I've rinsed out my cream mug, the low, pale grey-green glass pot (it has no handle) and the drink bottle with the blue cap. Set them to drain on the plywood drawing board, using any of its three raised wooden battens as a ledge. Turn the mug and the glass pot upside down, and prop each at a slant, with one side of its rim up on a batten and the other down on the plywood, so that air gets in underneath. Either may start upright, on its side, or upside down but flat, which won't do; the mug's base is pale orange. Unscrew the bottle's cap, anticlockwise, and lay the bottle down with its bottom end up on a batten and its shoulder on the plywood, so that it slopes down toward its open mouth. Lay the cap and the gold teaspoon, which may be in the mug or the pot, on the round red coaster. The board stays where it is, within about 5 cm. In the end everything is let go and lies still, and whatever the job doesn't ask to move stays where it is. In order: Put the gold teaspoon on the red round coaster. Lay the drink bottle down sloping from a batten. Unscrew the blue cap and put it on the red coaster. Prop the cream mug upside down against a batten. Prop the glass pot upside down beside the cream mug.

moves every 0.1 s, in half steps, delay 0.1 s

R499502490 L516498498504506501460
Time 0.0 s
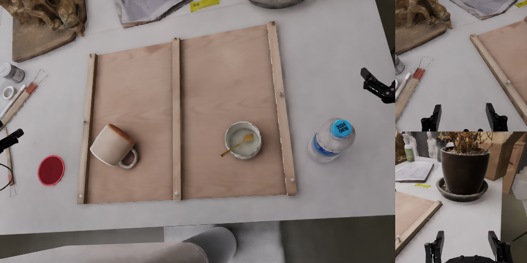C570 R557640312462524589592498539070e536626186 L338644299530559575593499463071e362628183

R501504480 L533494494508514501460
R502510458 L574490488516530504463e499482462
R502514440 L603488484522540505482e496474451
R502522424 L626494475523550507493
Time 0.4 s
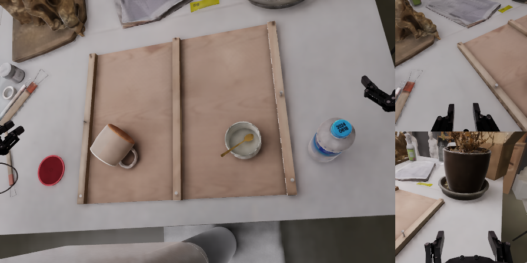C570 R557641307462524589592497540070e534625183 L348642298540552575587505450026e362626180

R503522418e480468437 L637494474527554508500
R503524414e482460435 L645496475529556506500e487478476
R504526410 L644498477529556506500e470474484
R500526411 L645506471527558508500
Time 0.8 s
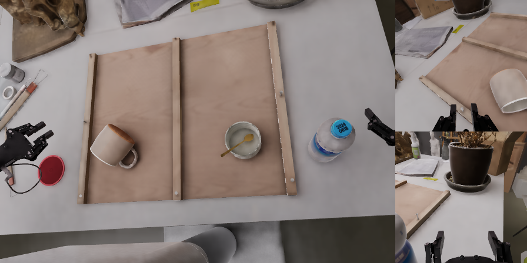C570 R557644291462523589592497540070e530620172 L375640294564540565561523425023e362623175

R500526413500502502500 L645504473529558506500
R475528418507500505500e476458450 L642506477531556506500e455492534
R454530421513498510500e474456450 L642510479531556506500e445492549
R427538428512494514500 L643520471527558510500
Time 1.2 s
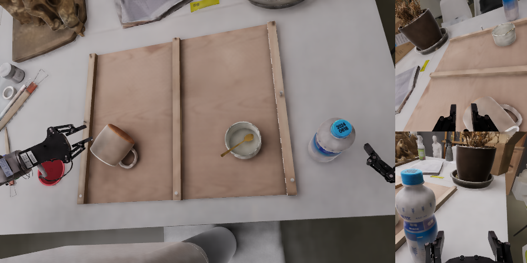C570 R554648275461518590591496540070e523614163 L404641289584532543527545415023e356622180

R417534440518496515500 L641518474529558508500
R433524461517498512500e480486483 L640516476531558506500e483522599
R455518476511498512500e508478485 L640518480531556506500e491522612
R478512485501496504500 L638526476529556508500
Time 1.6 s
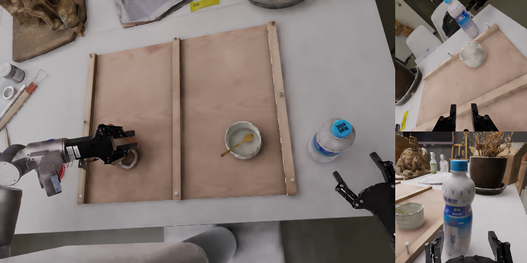C570 R540653265457503590590499543070e517611159 L432645284594532514490563423023e352626196

R493506495 L640524478529556506500
Re532476490 L630522481528552504500e545522619
Re542470487 L619522484526548503500e543508617
R495504495 L582522489520534505500
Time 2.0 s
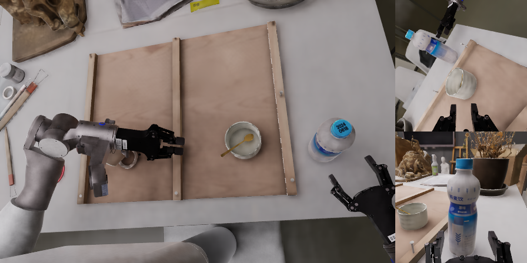C570 R539653265457502590590499543070e521608158 L458650279592536485462575447023e359631217

R494502497 L557512494512522504500
Re525482495 L525508497506510503500e504492533
Re527480496 L510502499e491490519
R496502497 L498504500
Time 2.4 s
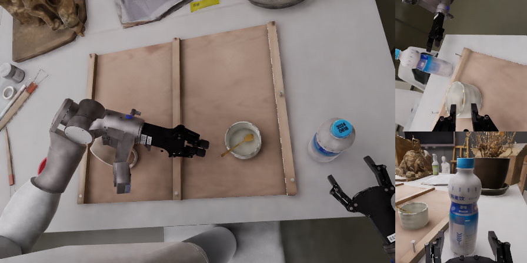C570 R539654264457503590590499543070e524606157 L468653278589539476454578458023e363631228

hold
hold
hold
hold
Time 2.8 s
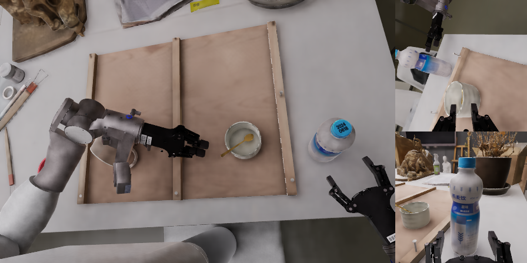C570 R538654264456503590590500544070e526605156 L468653278588540476453578459023e362631228

hold
hold
hold
R497500508 L512506498
R494500517 L525512493
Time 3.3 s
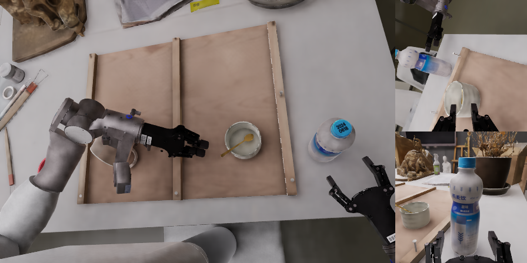C570 R538654264456503590590500544070e526604156 L468653278588540476453578459023e363631228

R483500536 L544518486
R477498549e513512512 L555522481498498498500e524510501
R473496553e510514513 L547516484e516504504
R473496549 L528514486
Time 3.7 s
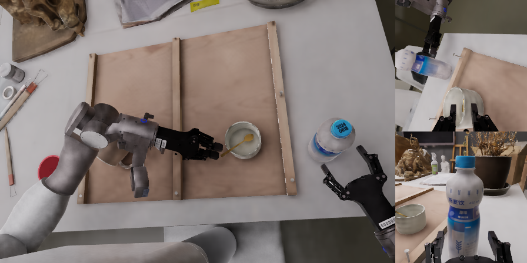C570 R536654271457504590590500543070e527606158 L476657276589540477454578458023e367632228

R476496545 L515506496500502498477
R478496541 L508502497500502498477
R484496528 L504500499500500500487
R489496519 L502500500
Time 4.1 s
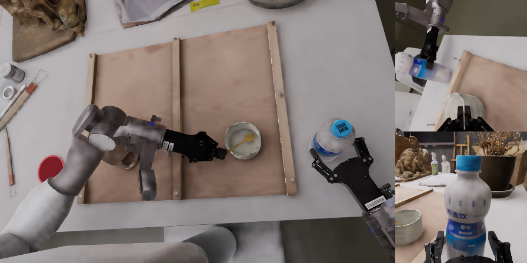C570 R532654279457503590590500543070e527609161 L479658275589539477454579459002e368633229

R494498511502500502460
R497498508502500502460
R497500504500500500460
R498500502500500500460
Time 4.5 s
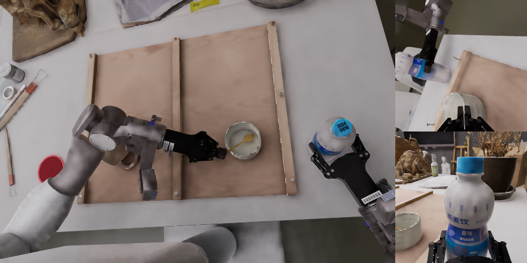C570 R531654281457502590590500543060e527611161 L479658275589540477454579459002e368633229

R498498502500500500460
R500498500
hold
R500490500 L498488498
R500482500 L496476497
R489466507501498492490 L492448497
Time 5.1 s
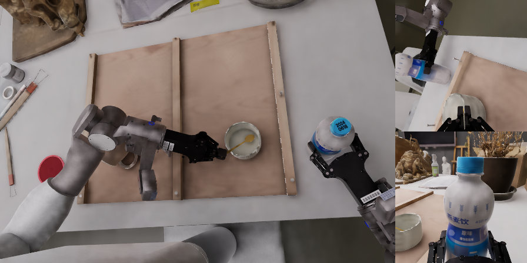C570 R530653281456502590590500544060e527610161 L479657274589540476454578458002e368633229

R476454513500494486490 L488428496
R440450528502482472490 L481410508507490495499
R414454541502474458490 L474406515512480489499e450484479
R392458554505468448490 L454412530520466487499e439484441
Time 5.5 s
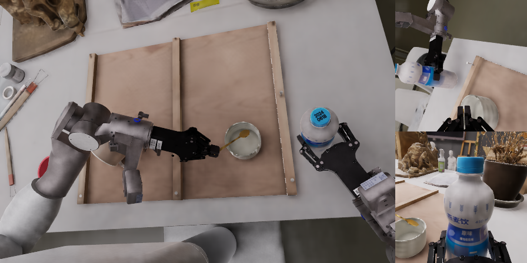C570 R522646285450510586585487551060e528608160 L477642275591538481458580457002e363631227

R379464560505466444490 L436426542526456485499
R372470564505464444490 L409444550526450485499
R372474566507464444490 L390460550528448490499
R372482566507462444490 L373484546527452496499
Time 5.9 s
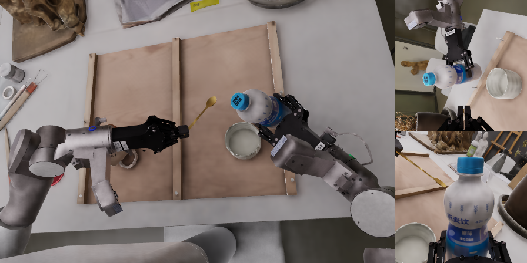C570 R499643296440533573560458568060e536613169 L463628285594528517480591464002e352627210

R370488565507462444490 L366496535524458499499
R370496565507462444490e556554685 L358516523522464505499
R368500565507462444490 L357524511521468509499e489444388
R378506564507464446490 L357536501518468517499e504446392
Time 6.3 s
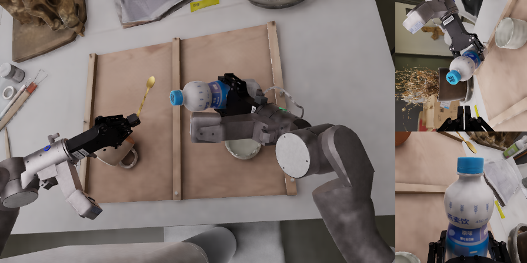C570 R475645308442557558520441578060e547623198 L436627292585521548489597478002e344617188

R389510562509466451490 L358540493517468520499
R419506550506476467490 L361544481514472528499
R443500535505484480490 L362548475510472532499
R475500519503494490490 L365550466507476537499
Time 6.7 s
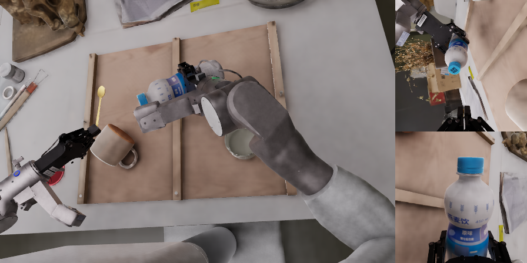C570 R456649318451572549486438577060e544626230 L408635290569526567476596487002e347606168

R491498509e509486525 L368552458505478541499
Re518484517 L371554450500482544499
R506500503 L376556443498486548499
L379558437493492552499
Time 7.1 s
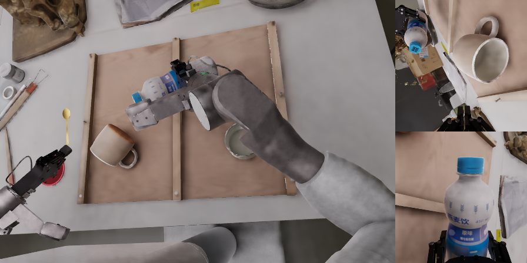C570 R454648319452573549483437576060e544625236 L382646282549542576450585485002e353595155

L382558432489494553499
L390558429485500552499
Re515486512 L399560428481506552499
Re516484514 L423560445485508540499e511494491
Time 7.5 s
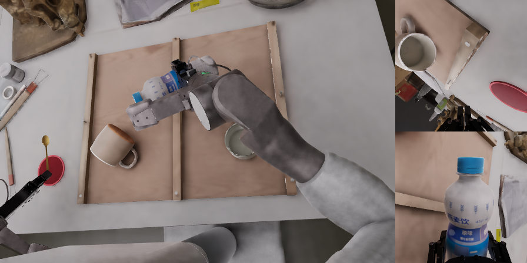C570 R454648319452573549483437576060e544625236 L360658268528563572422559479002e356585149

L446558463488506529499e512516498
L474548484494502511499
L492540497
L500526502e507526505
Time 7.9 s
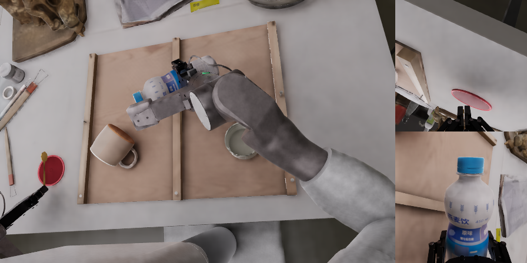C570 R454648319452573549483437576060e546623237 L350669261519573566412543478002e357585148

L502514502e514526502
Re509490509 L499504504
Re509490509
hold
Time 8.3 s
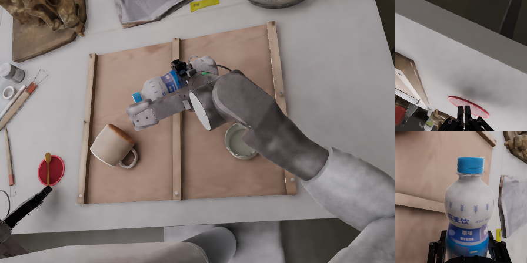C570 R454648319452573549483437576060e547622238 L350672261519573566412543478002e358589149

hold
hold
hold
hold
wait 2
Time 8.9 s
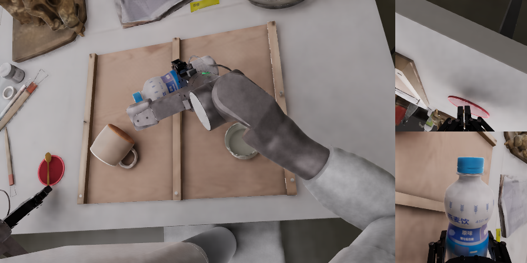C570 R454648319452573549483437576060e547622238 L350672261519573566412543478002e358589149

L500500500500500500514
L500498500500500500514
L500498500500500500511
Le512512498
L496490499e515510496
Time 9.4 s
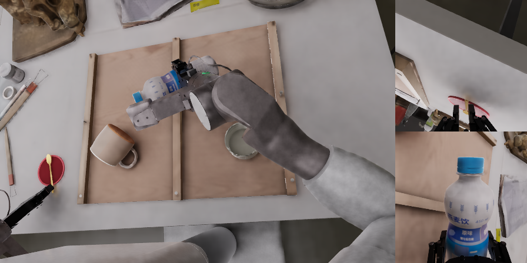C570 R454648319452573549483437576060e547622239 L350672261519573566412543478014e358589149

L494482503
L499464506502502500532
L505448507502506498532
L537432523505514493523
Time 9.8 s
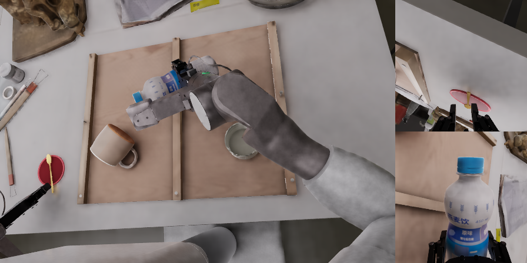C570 R454648319452573549483437576060e547622239 L350667262520572566413544479032e360590148

L566426537508520487506e489510509
L596424553510526483500e477522521
L607424563513528482500
L618430566515532482500
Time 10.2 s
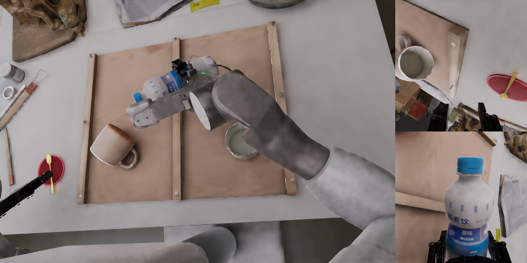C570 R454648319452573549483437576060e547622239 L364653270537565566416554493046e356591151

L622436567515532482500
L624444567513534480500
L626448565513534480500e427534595
L626460567515534480500e424528613
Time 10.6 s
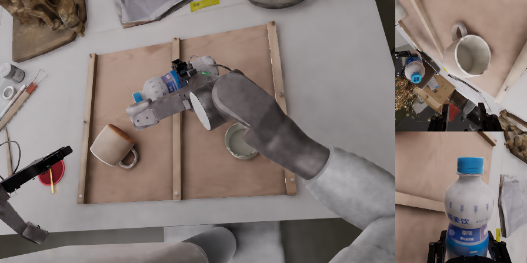C570 R454648319452573549483437576060e547622239 L389641283559552561426565516046e345599164

L628470566515534480500
L621480563513532480500
L613484560511530481500
L581490545508522487500
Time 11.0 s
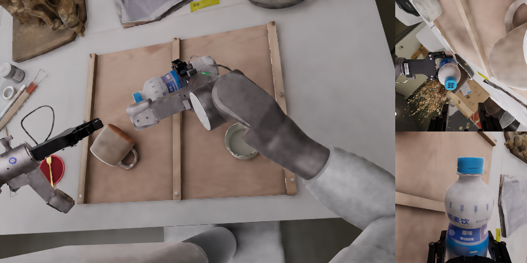C570 R454648319452573549483437576060e547622239 L413635295579536550443573537046e334605186

L554492531507516491500e505530567
L526498516504508497500e502512533
L507500507
hold
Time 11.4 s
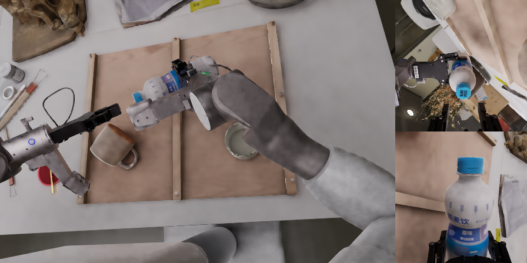C570 R454648319452573549483437576060e547622239 L423634301585530544450574545046e334611199

hold
hold
L505504505
L513508508
L530512514
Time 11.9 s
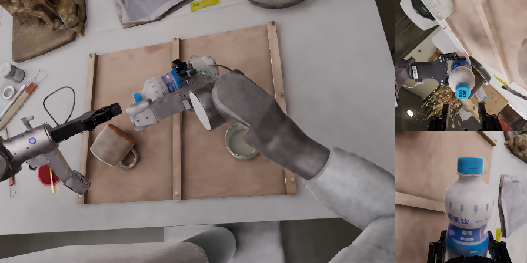C570 R454648319452573549483437576060e547622239 L423634301584530544450574545046e335612200

L542514520498500498500
L544512520
L540512519
L528508514
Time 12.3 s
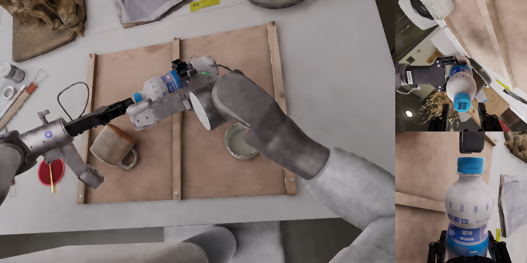C570 R454648319452573549483437576060e547622239 L430637305584530544450574544046e339617204

L519504509
L507502505500502500460
L504500501500502500460
L502500500500500500465
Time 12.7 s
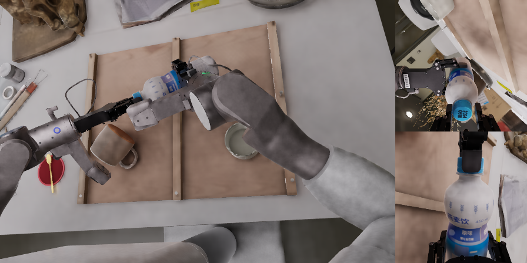C570 R454648319452573549483437576060e547622239 L433638307585530543451575545032e341619207

L502500500500500500471
L502500500500500500471
L500500500500500500471
L500500500483494492490
L500500500468488484490
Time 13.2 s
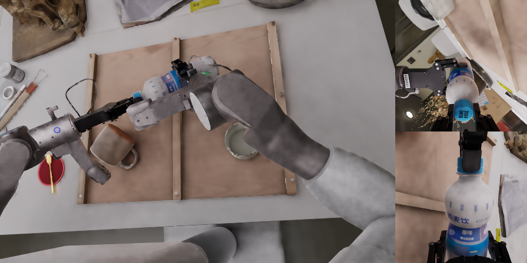C570 R454648319452573549483437576060e547622239 L433638307585530543452578540029e343621206

L500500500445480470490
L500500500428474462490
L498500502425472460490
L498500500424472462490
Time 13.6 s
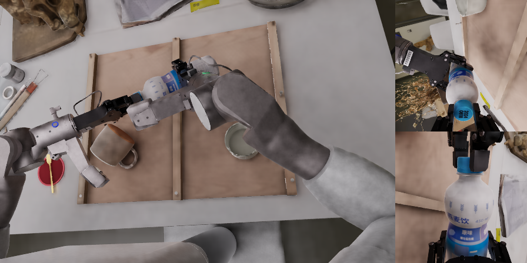C570 R454648319453573549483437576060e547622239 L433638307585530543467595499029e347624204

L498502500424472462490
L496502499426474462490
L494502497424474462490
L492502497424472464490
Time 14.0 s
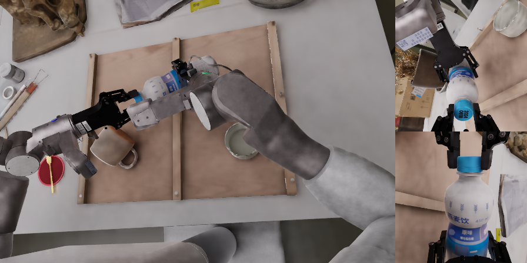C570 R454648319452573549483437576060e547622239 L433638307585529543500583444029e349625201

L492500497424472464490
L491500495422472461490
L491500495439478470490
L493500495457484478490
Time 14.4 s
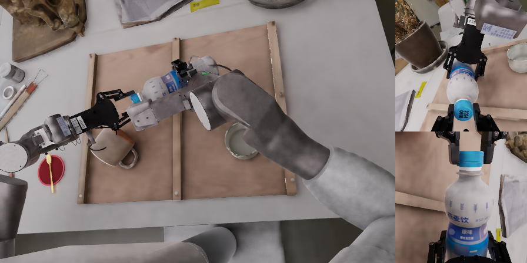C570 R454649319452573549483437576060e547622239 L432638306585530544532538413029e351627198

L496500497477492489490
L498502498494498497490
hold
hold
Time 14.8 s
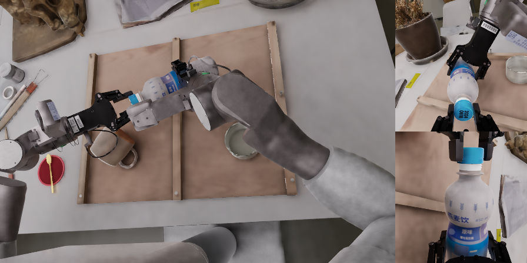C570 R454649319452573549483437576060e547622239 L431637306585530544539523411029e353627197

hold
hold
R515502508501504494490 L493500495
R530506516499508490490 L485496492
R562516531499514478490 L458490480497500506490
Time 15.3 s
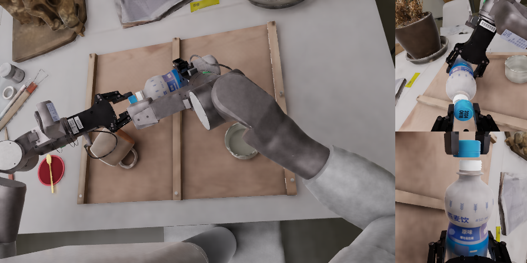C570 R456648320455574550483437576060e547621239 L430638305585530544539522410029e352626196

R593526541500522468490 L435484473496498514490
R614528552501526460490 L404494465490496529490
R624530555500528456490e524452548 L385502456485494540490
R614534552499526460490e520452547 L369514452481492550490
